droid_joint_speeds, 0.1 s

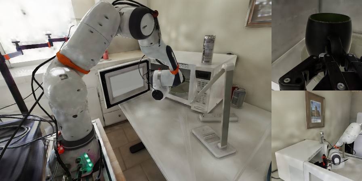R joints 9 44 10 -110 153 126 4, 696 318 121, 76 63 -15, 64 -77 0, 18. Camera 48 -470 535, 37 83 -42, 90 -44 -8

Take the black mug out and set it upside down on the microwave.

[-0.05, -0.52, -0.12, -0.99, -0.01, -0.49, -0.48, 1.00]
